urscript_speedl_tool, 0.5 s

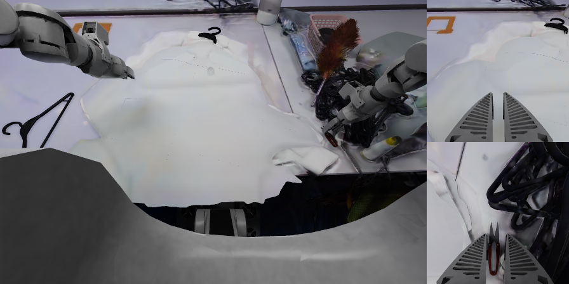R 507 628 426, -2 99 12, 97 -1 26, 36. L -326 440 546, -1 78 62, 100 0 2, 21. Base. Head 0 60. Camera 653, 0 87 50, 100 1 0

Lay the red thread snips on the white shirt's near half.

speedl(in_tool([-0.031, -0.014, 0.011, 0.04, -0.07, 0.00]), a=5) # right
rq_move(178) # right
speedl(in_tool([0.000, 0.000, 0.000, 0.00, 0.00, 0.00]), a=5) # left
rq_move(208) # left
set_base([0.000, 0.000, 0.000])
set_head([0.00, 0.00])
